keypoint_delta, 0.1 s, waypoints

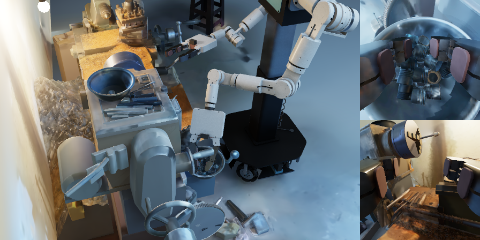R -35 1372 2051, -74 -3 -67, -66 21 72, 101. L 102 1548 1361, -13 74 -66, -96 7 27, 47. Base. Head 0 35. Camera 2258, 0 67 74, 100 0 0

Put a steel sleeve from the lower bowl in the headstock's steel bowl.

R500499500499503500500503502 L499501498504500501495501503 B500500500 E500498
